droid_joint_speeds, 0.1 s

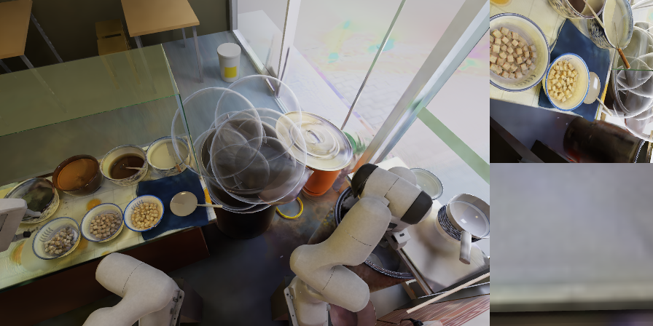R joints -36 35 -14 -134 52 171 18, 261 -724 -2, 6 -9 -99, -94 -33 -3, 77. L joints 157 85 -116 -122 28 76 25, 161 654 412, 33 -58 -74, 47 -58 67, 76. Camera -154 -25 1219, 56 -2 -83, -2 -100 1

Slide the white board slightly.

[0.06, 0.05, -0.09, 0.08, -0.07, -0.05, 0.07, 0.00, 0.00, 0.00, 0.00, 0.00, 0.00, 0.00, 0.00, 0.00]
